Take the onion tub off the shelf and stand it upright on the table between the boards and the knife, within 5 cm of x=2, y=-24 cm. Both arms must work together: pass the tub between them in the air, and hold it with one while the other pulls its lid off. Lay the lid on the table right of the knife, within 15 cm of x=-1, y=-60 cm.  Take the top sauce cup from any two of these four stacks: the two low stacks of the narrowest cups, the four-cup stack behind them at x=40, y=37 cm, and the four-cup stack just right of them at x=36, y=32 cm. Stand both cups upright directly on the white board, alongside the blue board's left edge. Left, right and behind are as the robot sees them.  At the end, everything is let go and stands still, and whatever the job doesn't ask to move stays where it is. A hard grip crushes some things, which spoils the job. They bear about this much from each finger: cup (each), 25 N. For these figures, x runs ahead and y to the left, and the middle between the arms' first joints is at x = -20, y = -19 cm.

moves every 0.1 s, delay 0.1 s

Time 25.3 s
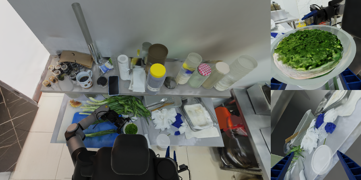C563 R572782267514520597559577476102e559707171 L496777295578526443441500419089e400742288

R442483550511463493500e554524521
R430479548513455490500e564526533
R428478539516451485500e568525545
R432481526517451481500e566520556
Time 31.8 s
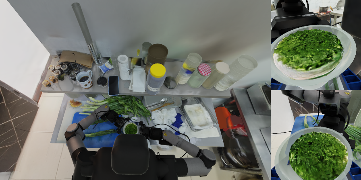C563 R491770297406531516517500599098e608728245 L496777295578526443441500420095e400742288

hold
hold
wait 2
R505500497 L495500504
R510500493 L490500507
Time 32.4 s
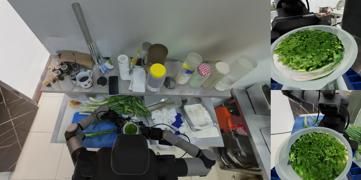C563 R492770297406530516517500599098e608727244 L496777296577526442440500420101e400741288

R512501491 L488499510
R512501491 L488499510
R512501491 L488499510e496488506
R512501491 L488499510e496486507
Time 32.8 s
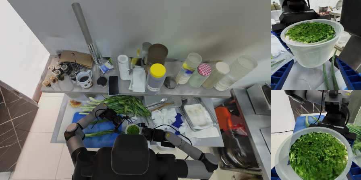C563 R496770294406531516517500599098e609725239 L491776299578526443441500420101e400740289

R509501494 L491502507
R505506500 L495497503500497501500
R503511505500499499490 L497493501500495501500
R503514507 L497491501501495501500
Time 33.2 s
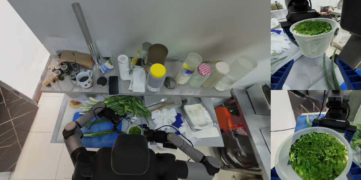C563 R499772292406531515516501599098e609725236 L488775302580527446444500417101e397735290

R502513508500498500490 L498491501501495501500e484485497
R502513507 L498490501500494501500e484484497
R502512508 L497492500500495502500
R501508505 L498495499
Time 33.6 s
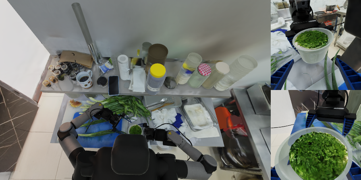C563 R500777295406531514515501599098e607730238 L488771302583529453451500413101e391731288

R501508505 L498495500500497501500
R502511506500498500490 L498492501501495501500
R503513507 L497490501501494501500
R503512508 L497491501500494501500
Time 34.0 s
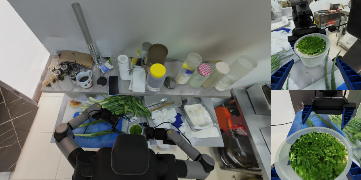C563 R501782298406531513513501599098e605733239 L487769303585531458456500410101e387728285

R502512507500499500490 L498491501500495501500
R502512507 L498491501501495501500
R501508505 L498494500501497501500
R500509503 L499498499
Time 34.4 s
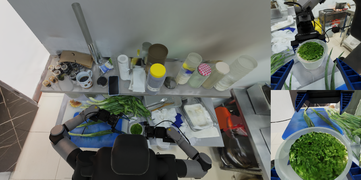C563 R502786300406531512513501599098e603736241 L487766303587533464462500408101e383725283

R500512503500499500490
R501514503
R501514504
R501515503500499500490
